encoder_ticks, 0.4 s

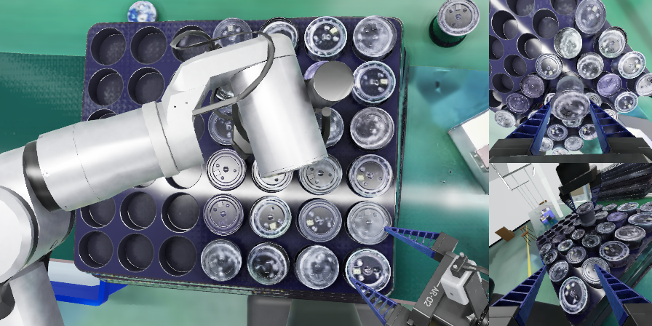R joints 35 -27 -5 -142 -90 60 -135, 208 -85 212, 46 83 -32, 73 -56 -39, 96. L joints -103 42 -85 -89 92 82 -24, 410 64 218, 14 13 -98, 66 -75 0, 70. Camera 299 -1 901, 7 16 -98, 0 -99 -16
2446,1739,1991,427,1027,2731,510,96,880,2523,1080,1037,3095,2977,1777,70

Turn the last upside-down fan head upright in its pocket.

2446,1739,1991,427,1027,2731,510,96,917,2517,1065,1042,3067,2936,1784,67
